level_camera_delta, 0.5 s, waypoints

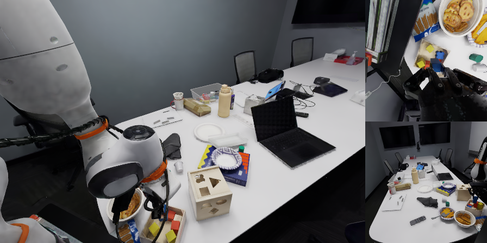R -113 547 283, 0 100 0, -7 0 100, 30. Camera 683, -4 55 84, 100 7 0

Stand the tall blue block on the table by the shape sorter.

R514480605500502500471
